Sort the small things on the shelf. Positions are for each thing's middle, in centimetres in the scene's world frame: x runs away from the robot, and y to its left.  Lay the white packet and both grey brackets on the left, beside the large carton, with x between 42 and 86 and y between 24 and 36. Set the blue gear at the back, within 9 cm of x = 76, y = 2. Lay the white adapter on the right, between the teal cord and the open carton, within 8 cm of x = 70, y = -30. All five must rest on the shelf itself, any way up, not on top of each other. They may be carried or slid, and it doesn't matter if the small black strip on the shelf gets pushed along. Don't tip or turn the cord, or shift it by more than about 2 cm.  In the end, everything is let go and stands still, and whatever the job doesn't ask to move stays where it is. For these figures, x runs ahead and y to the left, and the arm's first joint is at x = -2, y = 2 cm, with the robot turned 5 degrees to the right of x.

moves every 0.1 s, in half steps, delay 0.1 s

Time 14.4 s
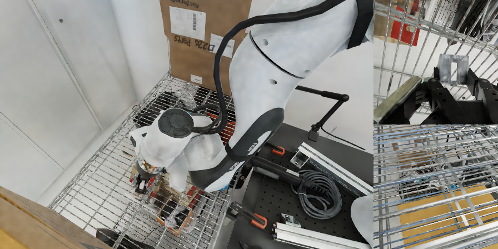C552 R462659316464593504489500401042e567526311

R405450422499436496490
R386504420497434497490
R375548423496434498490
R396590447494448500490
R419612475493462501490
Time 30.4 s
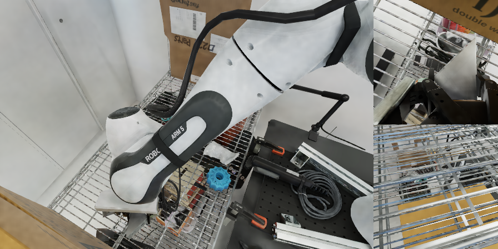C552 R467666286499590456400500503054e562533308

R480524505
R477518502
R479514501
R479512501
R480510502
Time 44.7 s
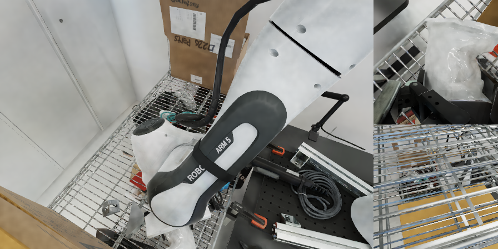C552 R496664276515590458405502470078e569519305

R469554508497508506490
R467538506497506506490
R467528503497504506490
R470522501497502506490
R472518502500502506490
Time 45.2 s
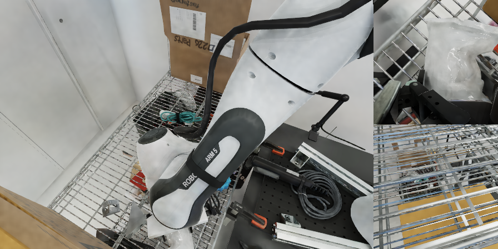C552 R495672277515589457404503473078e565525307

R474514502500502506490
R476512504500502506490
R476510504500502506490
R476510504500502506490
R476510504500502506490
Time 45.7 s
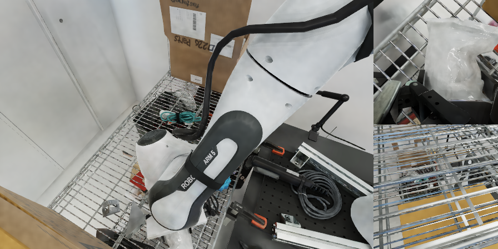C552 R494673277514589457404502473078e565526307

R480510502
R487508501
R493504498
hold
hold
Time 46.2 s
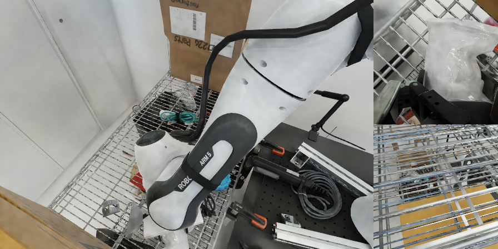C552 R492674277512589457403501474078e564528307

hold
hold
hold
hold
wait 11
R503498500500500500514
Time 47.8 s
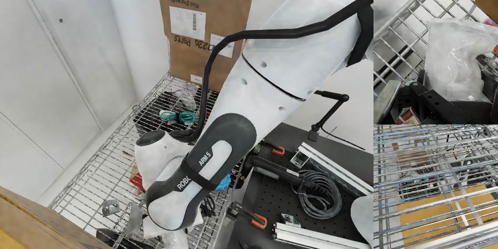C552 R491674277512589457404500474078e564528307

R501498501500500500510
R503498500500500500510
R503498500500500500510
hold
hold
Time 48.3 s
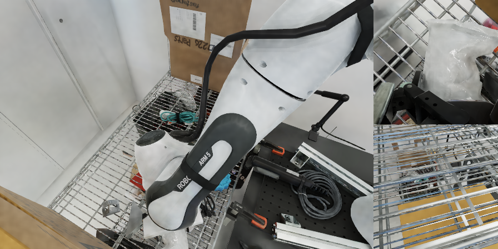C552 R491674277512589457404500474088e564528307

hold
hold
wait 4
R498484510
R495468518
R493434537
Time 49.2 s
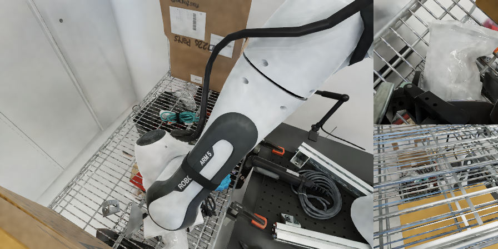C552 R491673277512589457404500474088e565526307

R496406551
R526394574500494497500
R555396591504488496500
R589422598517468495500
R612448598530448494500
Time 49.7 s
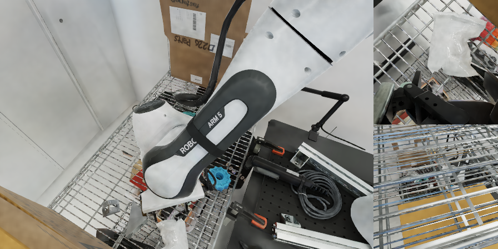C552 R492658290511590459404499471088e571517308

R625472592540436496500
R628484583545430499500
R623492582545432504500
R615494581545432510500
R601502575539438513500
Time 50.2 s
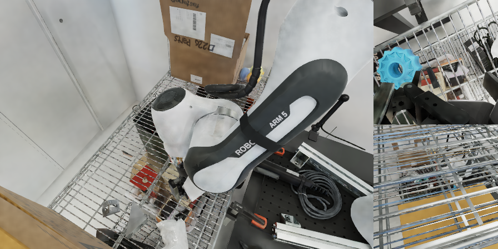C552 R513655308522597488422510438088e581505303

R590506566535444514500
R566516550529454514500
R546524537524462513500
R522526520515476510500
R505524511510486507500
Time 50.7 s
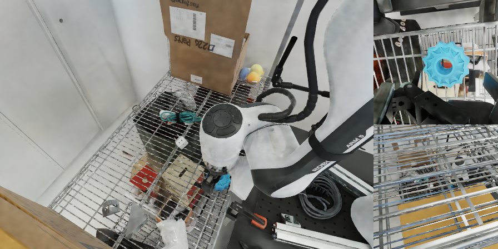C552 R529658319514598514444519420088e587499298

R493514507506494503500
R487510507504496502500
R483508505
R484508507
R484508507
R484508507
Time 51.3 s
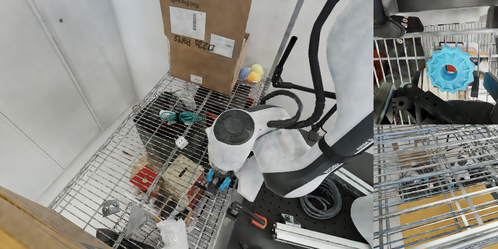C552 R531659319512598516447520418088e586499297

R484508507
R486508505
R487508504
R490508504
R494504503
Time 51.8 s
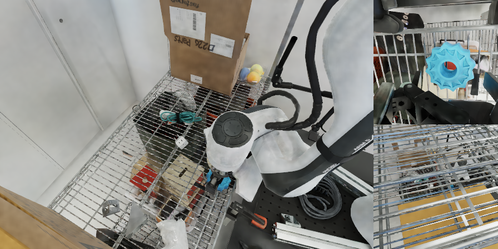C552 R530660320511598517447521418088e585500297

hold
hold
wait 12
R501510499500502500500
R501522499500504500500
R501536501
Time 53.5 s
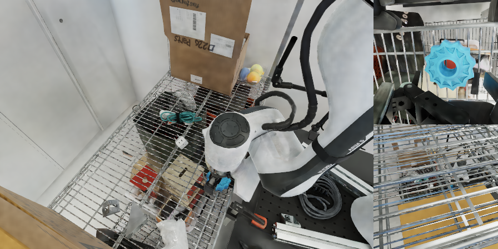C552 R529661320512598517447521418088e584501298

R504550504500504500500
R504556507
R502556511
R498550513
R495544513
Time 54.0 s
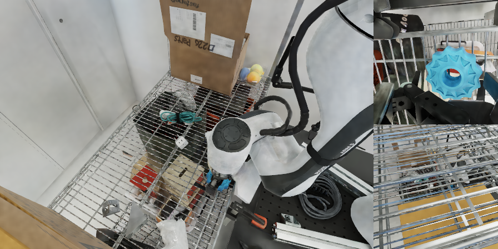C552 R531666321512598517445521419088e581504299

R493536507494500505500
R490530504488500508500
R490526501484500512500
R493524501481500512500
R496526496478498512500
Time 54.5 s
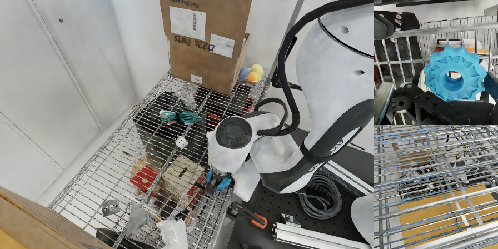C552 R530670323508599513444515419088e579507302

R499526490476498512500
R499524487478498509500
R498520486481500509500
R498516486487500507500
R499512484490500504500
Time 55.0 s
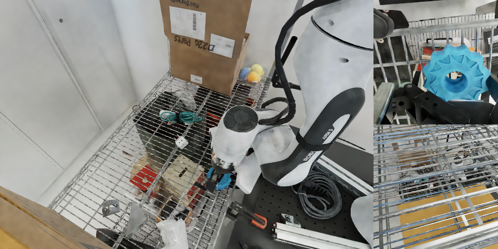C552 R530672323501600503443503418088e580509310

R499512484493498501500
R499510487
R500510489
R502510493
R502508496
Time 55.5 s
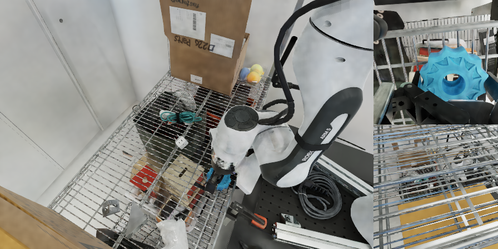C552 R529673321500600501444501417088e581510312

R501504499
hold
hold
hold
hold
R499498501500500500460
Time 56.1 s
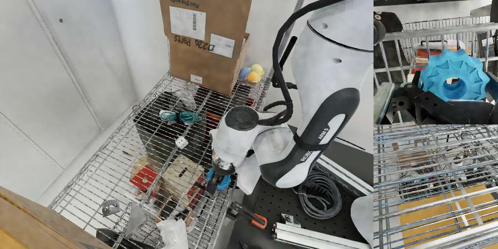C552 R530674321500600499444500417088e581510313

R499498501500500500460
R499498501500500500460
R499498501501500499460
R499498501501500499460
R499498501501500499460
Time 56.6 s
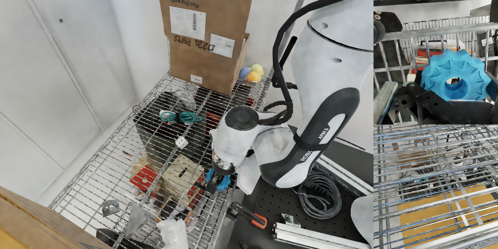C552 R530674321500600499444499417083e581510313

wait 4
R499482501
R501466501
R500432503
R503402506
R479386528
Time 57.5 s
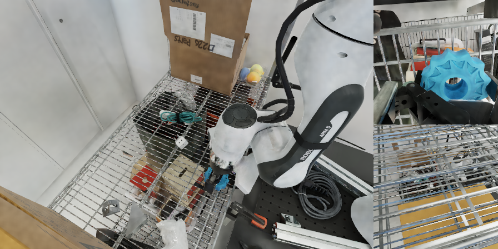C552 R527670321500600499444499417083e583508312

R457380548
R426408570
R397438586
R377474591
R364500592497498500490
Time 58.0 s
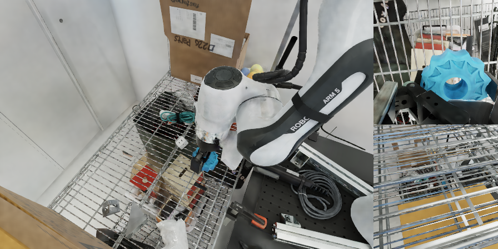C552 R515651331500600501444501417083e592501312

R354518593
R350528594
R347532594
R344532597
R344534597497498497490
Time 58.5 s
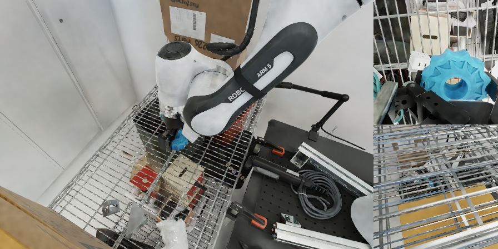C552 R490648347499600501444500417083e583513319

R344538603
R351560602
R358580598
R399580573
R427598557
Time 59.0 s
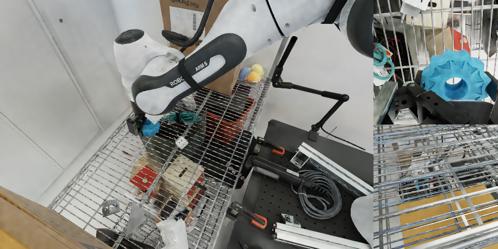C552 R465651362500600499446499416083e570535324

R452606545
R469602534
R482594528
R491576522
R497558520
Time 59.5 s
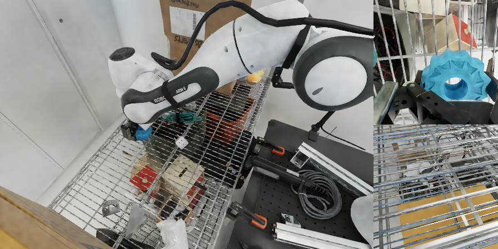C552 R458666366499600498445498416083e563556324

R499544517
R502536517
R505530514
R507528516
R508526514
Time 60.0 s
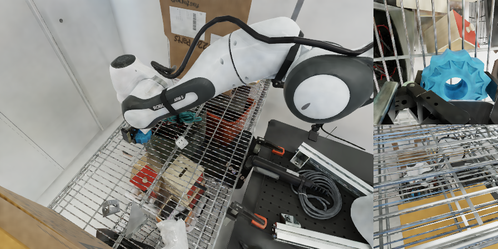C552 R456670367499600498445498416083e562562324

R510524513
R510522513
R510522513
R508518512
R504514507
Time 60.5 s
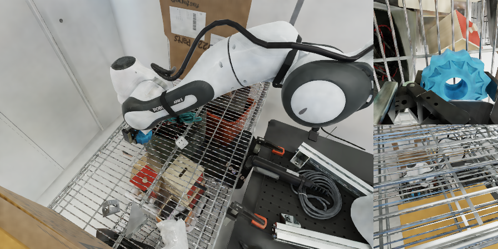C552 R457672368500600499445499416083e562564323

R503506503
hold
hold
hold
hold
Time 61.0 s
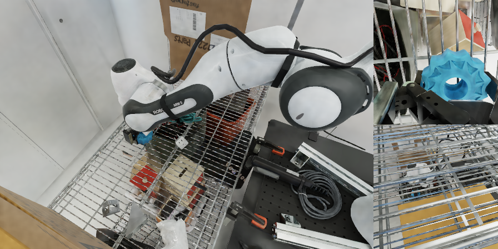C552 R457674368500600500445500416083e561565323

hold
hold
R501498499500498500514
R501498499500498500505
R501498499500498500505
hold
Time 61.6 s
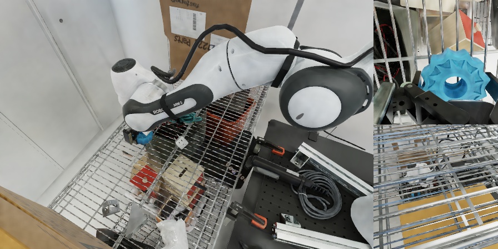C552 R457674368500600500446500416088e561565323

hold
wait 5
R503486497
R504470499
R504438499
R506412500
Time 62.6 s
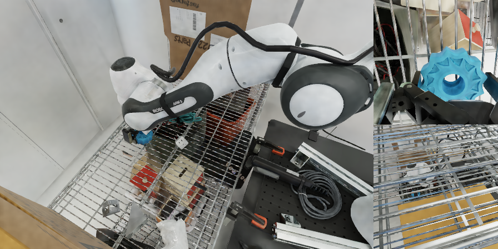C552 R457671368500600500446500416088e562562323

R529402492501508504500
R541420489501512504500
R570418478503520509500
R604438465507524513487
R597460463507520510487
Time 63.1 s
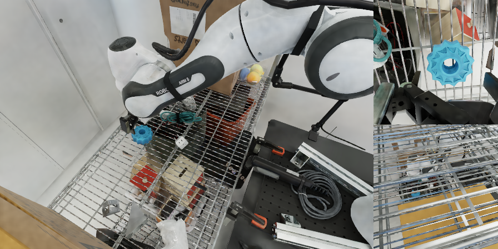C552 R458655370495600504442500418087e566545324

R646492439506522503490
R674532419504522502500
R679536419508524506500
R682540419508524506500
R675540420508522506500
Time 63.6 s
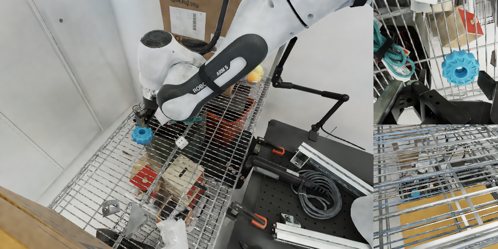C552 R475648367487599511431499428075e575522321

R638538433510520507500
R593526453510518510500
R548522472510514510500
R513524485510510510500
R490522493507506510500
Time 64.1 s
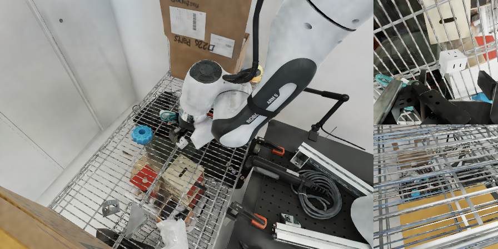C552 R501658358488598517422501437075e579512314

R476520498505502509500
R469516499504498507500
R466512499503496506500
R466510499503496506500
R465508498503496506500
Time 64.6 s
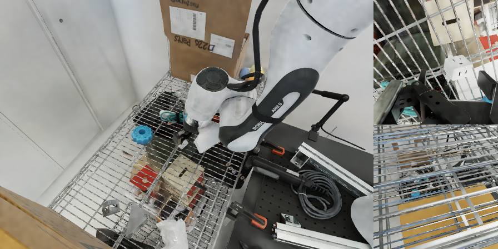C552 R503660358487597519420501440075e577512311

R465508498503496506500
R465508498503496506500
R467508500
R473508503
R481506507
R490504507
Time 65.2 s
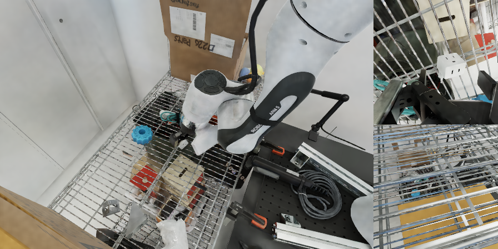C552 R499661357484597520421500438075e576514311

R498500504
R501498501
R501498499
R503496497
R503498497
R503498497
R503498497
R503498497
R503498497
R503498497
R503498497
R503498497
R503498497
R504498499
R504498499
R499514499500504500500
R493528501500506500500
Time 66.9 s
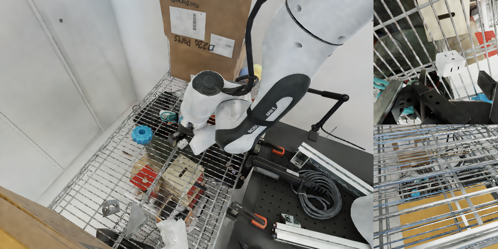C552 R498661358484597520421500438075e575515312

R491544505500506500500
R487558510
R484558515
R480552519
R478542518
